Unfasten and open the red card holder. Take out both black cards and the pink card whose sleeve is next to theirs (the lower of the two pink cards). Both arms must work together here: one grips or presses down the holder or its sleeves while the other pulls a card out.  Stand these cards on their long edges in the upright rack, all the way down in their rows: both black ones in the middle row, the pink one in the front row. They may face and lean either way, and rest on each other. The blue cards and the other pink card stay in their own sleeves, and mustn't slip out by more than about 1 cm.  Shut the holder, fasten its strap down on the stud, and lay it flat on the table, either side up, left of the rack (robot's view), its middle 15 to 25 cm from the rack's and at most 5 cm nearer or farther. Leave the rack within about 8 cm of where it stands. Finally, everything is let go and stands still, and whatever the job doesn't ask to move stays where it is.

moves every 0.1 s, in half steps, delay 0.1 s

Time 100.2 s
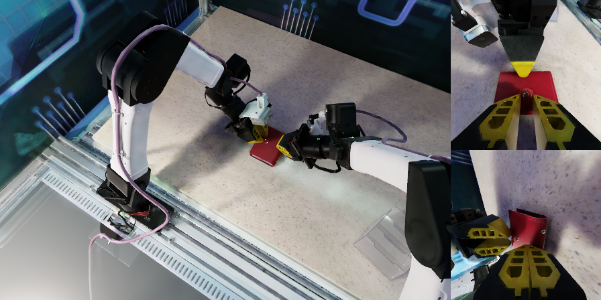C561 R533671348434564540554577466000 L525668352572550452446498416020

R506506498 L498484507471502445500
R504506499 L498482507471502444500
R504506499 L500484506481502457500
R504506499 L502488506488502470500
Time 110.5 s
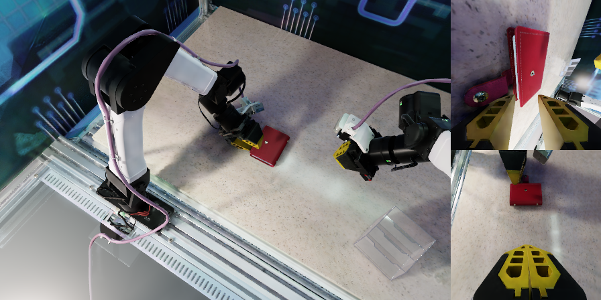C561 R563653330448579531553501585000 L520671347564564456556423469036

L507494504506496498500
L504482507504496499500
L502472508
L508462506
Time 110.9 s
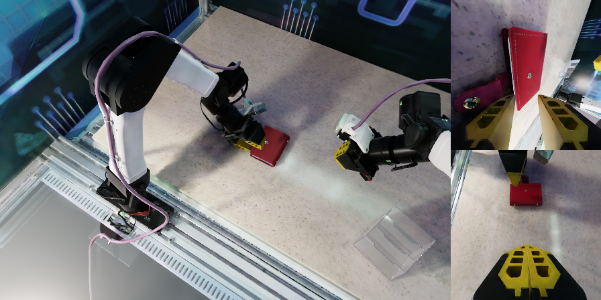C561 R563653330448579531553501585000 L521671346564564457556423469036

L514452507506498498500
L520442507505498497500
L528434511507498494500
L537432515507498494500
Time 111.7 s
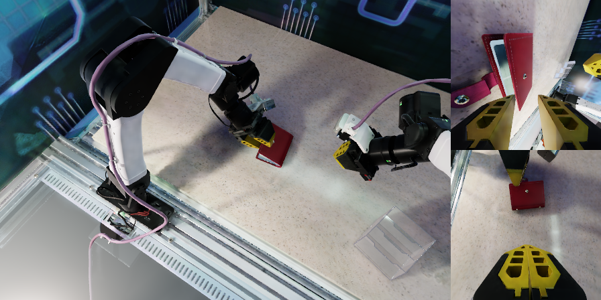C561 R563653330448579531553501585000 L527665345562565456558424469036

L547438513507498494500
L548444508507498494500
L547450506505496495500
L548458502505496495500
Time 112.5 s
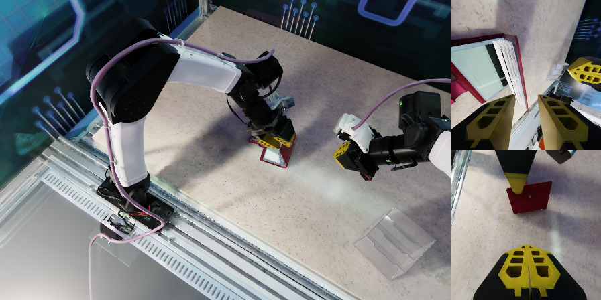C561 R563653330448579531553501585000 L538659340561566455559425469036

L563488504511496495500
L563494504512496497500
L565500504514494496500
L561512503515494500500
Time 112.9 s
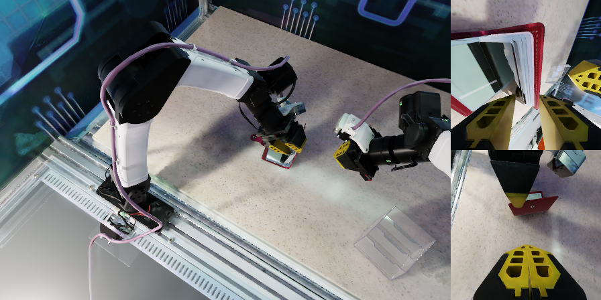C561 R563653330448579531553501585000 L544660337559568456560427468036

L560524501515496502500
L553534505516496504500
L547548504516496506500
L510524524514494505500
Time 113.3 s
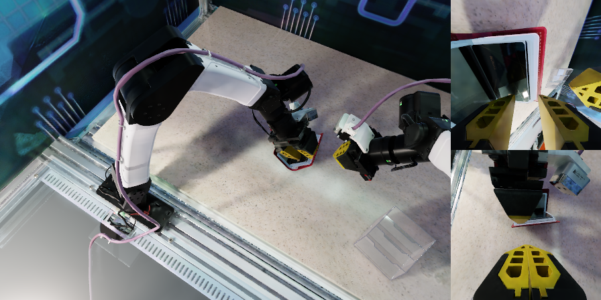C561 R563653330448579531553501585000 L550666333555572458563431465036

L482478548512494499500
L474466552510494499500
L453458558510496497500
L441448561511498495500
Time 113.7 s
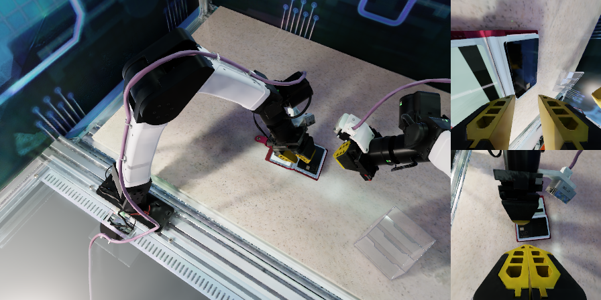C561 R563653330448579531553501585000 L548668336553574460566434465036

L445446551511500493500
L437454552509502494500
L433464544507504494500
L430470541505506495500
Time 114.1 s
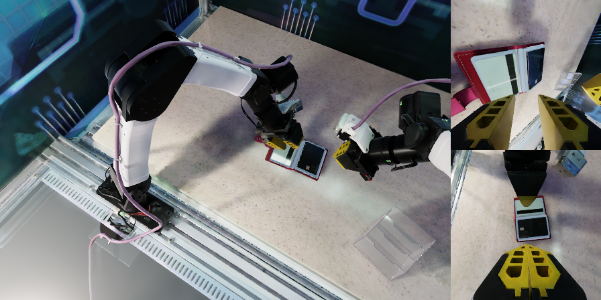C561 R563653330448579531553501585000 L539665345555576464567435464036

L449468526502506493500
L459468519504506491500
L465470515502506491500
L463470518502506491500
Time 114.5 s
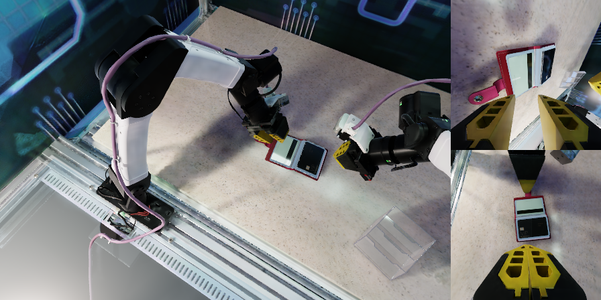C561 R563653330448579531553501585000 L532665348553576464567436464036

L467470523504504491500
L473470517503504489500
L478474510501504489500
L482476509501504489500
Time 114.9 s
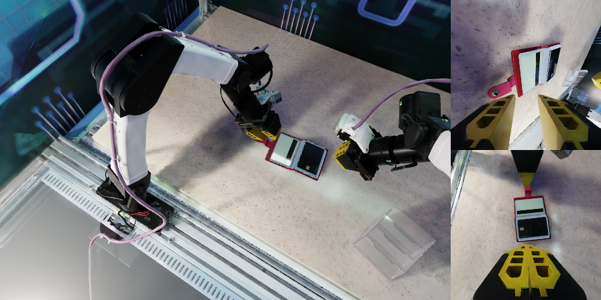C561 R563653330448579531553501585000 L528666351553576464567436463036

L482478511502504491500
L482480511502502491500
L484480510502502491500
L487480507502502491500
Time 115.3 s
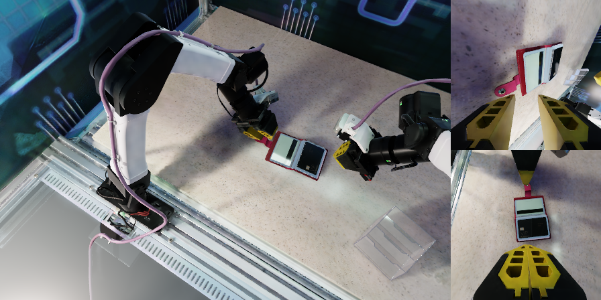C561 R563653330448579531553501585000 L526667352553576463567436463036

L494474508502502491500
L496474507502502491500
L496474507502502491500
L498472507502502491500
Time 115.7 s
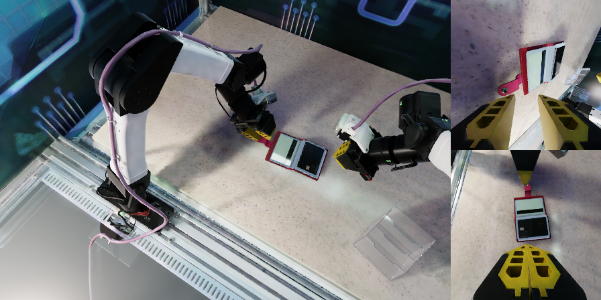C561 R563653330448579531553501585000 L526667352554576463566435462036

L497474505500500494500
L499478502500500494500
L501486502
L502494501
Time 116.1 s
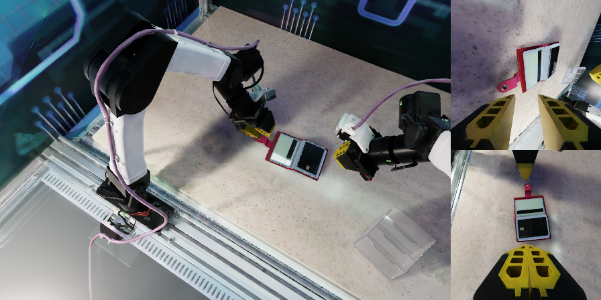C561 R563653330448579531553501585000 L525664353556574463564433462036

hold
hold
hold
R517522508501496512534 L523502494503496503494
R534544518504492522534 L545506484504494507494
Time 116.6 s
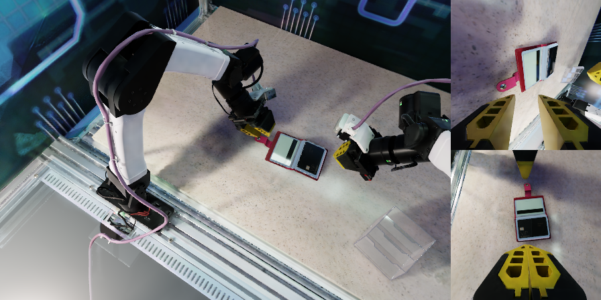C561 R563653330448580531553502585012 L525664352556574463564433462034

R541552524506490530521 L558508483506492509488
R526526522487520537500 L578510482511488510488
R500490516467548542500 L593512490513484511488
R487468514468548535500 L578516505513482509489
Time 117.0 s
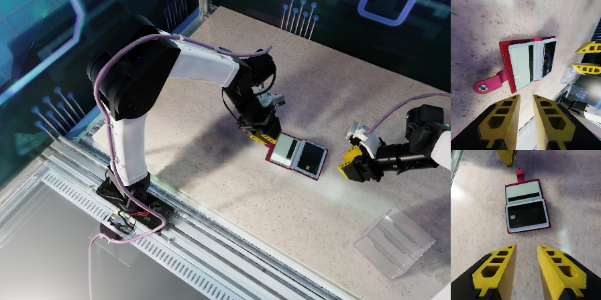C561 R571664331441576528560517578033 L533663346553577463567436462017

R485468512453564541500 L582526504513480511490
R486474510437578545500 L583532501512478513493
R487476507450564538500 L570530507511482512495
R487478507440572540500 L561528505510486506500
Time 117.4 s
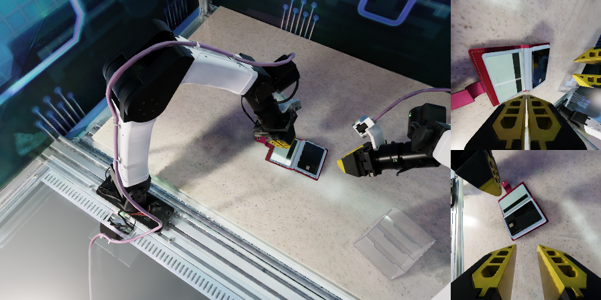C561 R571663332440574529578546543033 L544665342550581467572441463000

R487482505431582545500 L549532512509486504500
R489482505420596550500 L543538514509488502500
R489484505413604554500 L541540514510490499500
R481500507437576543500 L536538511510492497500
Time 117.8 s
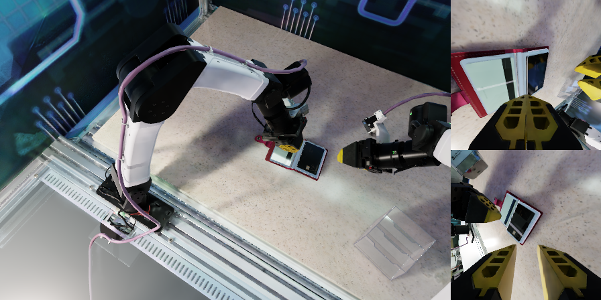C561 R571662332440574530574566487033 L546668342549581469574442466000

R474514511461548531500 L532536512510494497500
R473516509480524520500 L526536512508494500500
R470524504489510515500 L521538511507494502500
R469524502495504512500 L519538510507494502500
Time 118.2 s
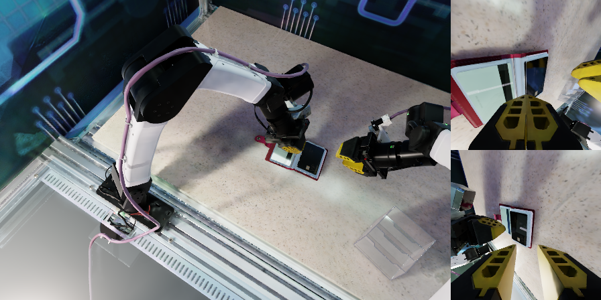C561 R570664334439573531566568468033 L548669342550581470573442465000

R471524501498500509500 L519538508506494500500
R473520501500498508500 L519534508508494500500
R475516500500498508500 L516532506507496502500
R479516497500498508500 L512534505507496502500
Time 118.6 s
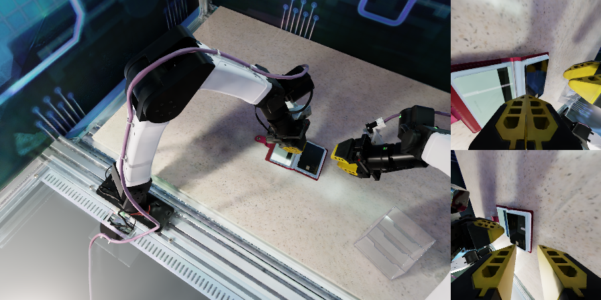C561 R568667335439573531565568467033 L549670343551581471573441465000

R478514495500496508500 L512534505505496505500
R478516495500496508500 L512534505505494505500
R478518495500496506500 L512534505505494505500
R478514493500496506500 L509526504505496503500
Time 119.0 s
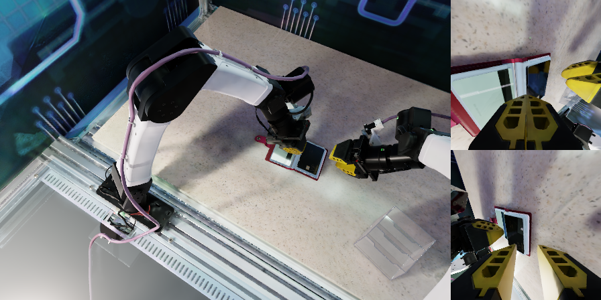C561 R568670335439573531565568467033 L549673343550582472575443465000

R480510493498496507500 L508512506
R481506492500496506500 L505502505
R482506494500496506500 L505502503
R482504494500496506500
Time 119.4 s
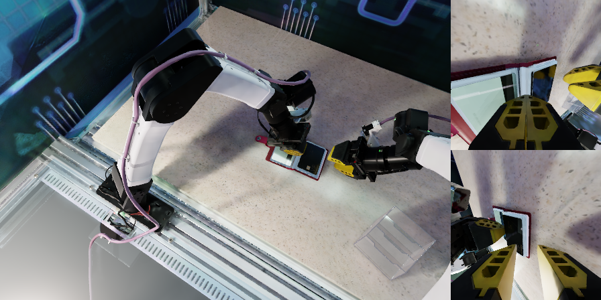C561 R567670335439573531565568467033 L550674344550582474575443465000

R481504492498496507500
R483502492498498507500
R488502495500498506500
R493500496
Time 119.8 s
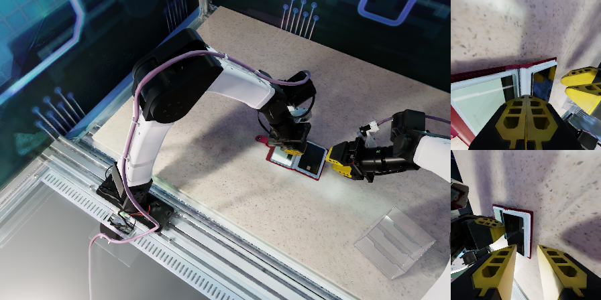C561 R565671334437572530564570467033 L550674344550582474575443465000

hold
hold
hold
hold
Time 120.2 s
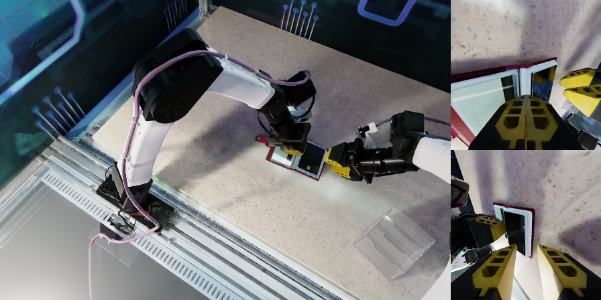C561 R565671334436571530563571468033 L550674344550582474575443465000

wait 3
R497500503
R493500506
R487500507
R486502508
R486504510
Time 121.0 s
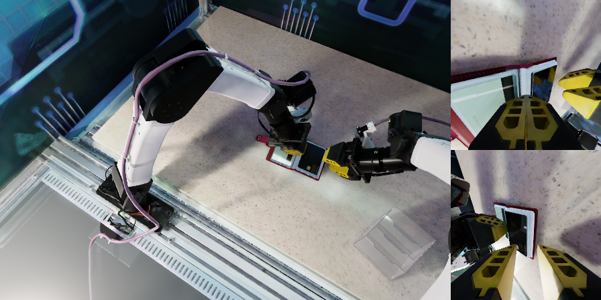C561 R563671335436571530563571468033 L550674344550582474575443465000

R488504509
R494506508
R497506505
R503506503
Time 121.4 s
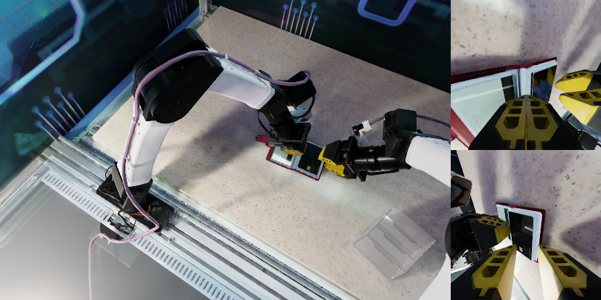C561 R561671336436570530563571469033 L550674344550582474575443465000

R502504501
R502504501
R502504501
R502504501
R502504501
R502504501
hold
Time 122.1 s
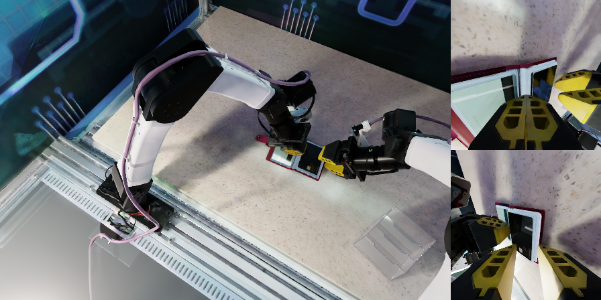C561 R561671336435570530563571468033 L550674344550582474575443465000

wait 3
R501502502
R499504502
R497502503
R495502503
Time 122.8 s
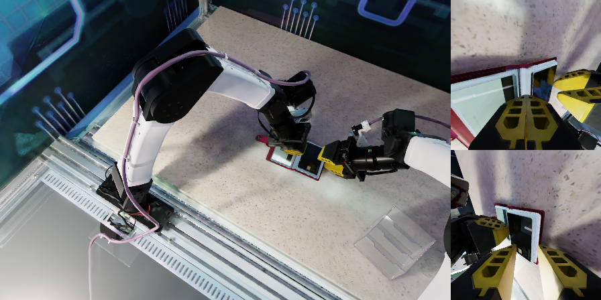C561 R561672336436571530563571468033 L550674344550582474575443465000

R495502503
R493502504
R493500506
R493498506
